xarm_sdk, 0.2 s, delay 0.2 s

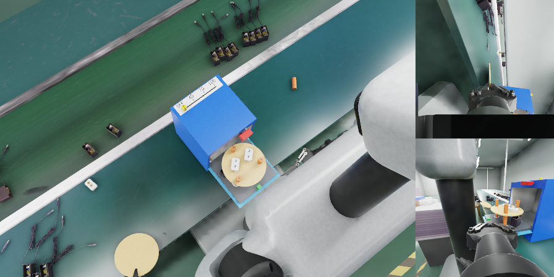R 100 -88 129, 15 96 -25, 99 -15 -1, 0. L 131 488 53, 80 -46 -39, 34 -19 92, 4. Camera 89 247 1242, 22 -18 -96, -58 -81 1
right.set_servo_cartesian([99.5, -88.3, 129.0, -178.5, -75.5, 79.7])
right.set_gripper_position(0)
left.set_servo_cartesian([131.3, 488.4, 52.8, 112.8, 0.1, 60.3])
left.set_gripper_position(39)

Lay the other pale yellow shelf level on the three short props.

right.set_servo_cartesian([100.7, -86.2, 125.4, -180.2, -76.1, 82.9])
left.set_gripper_position(0)
